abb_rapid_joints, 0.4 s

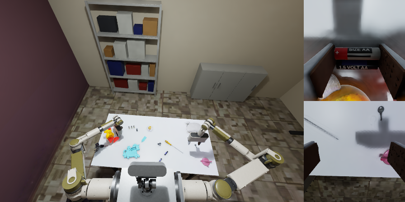R joints -2 24 -108 90 89 43, 382 -412 190, -3 1 -100, -2 -100 -1, 84. L joints 19 61 -72 -76 82 8, 546 342 14, -7 8 -99, -79 -61 0, 50. Camera -73 -5 1317, 65 -1 -76, 1 -100 2
T_ROB_R: MoveAbsJ [-2.0,23.6,-107.6,90.0,89.4,42.5], vmax, fine, tool0;
T_ROB_R: g_MoveTo 84.0;
T_ROB_L: MoveAbsJ [19.2,61.0,-72.0,-75.9,82.1,7.8], vmax, fine, tool0;
T_ROB_L: g_MoveTo 50.4;

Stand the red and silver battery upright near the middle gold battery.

T_ROB_L: MoveAbsJ [18.8,66.0,-66.4,-76.3,82.1,8.7], vmax, fine, tool0;
T_ROB_L: g_MoveTo 43.8;
